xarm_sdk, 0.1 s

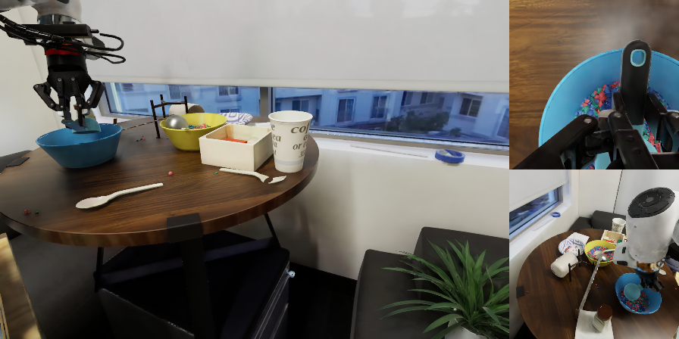R 299 212 100, -21 -38 -90, -87 50 -1, 22. Camera 161 -481 246, 64 64 -42, 70 -71 -2
arm.set_servo_cartesian([298.7, 212.0, 99.8, -179.4, -26.0, -120.1])
arm.set_gripper_position(215)

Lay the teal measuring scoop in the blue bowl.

arm.set_servo_cartesian([298.6, 218.6, 80.2, -179.9, -24.9, -120.0])
arm.set_gripper_position(0)
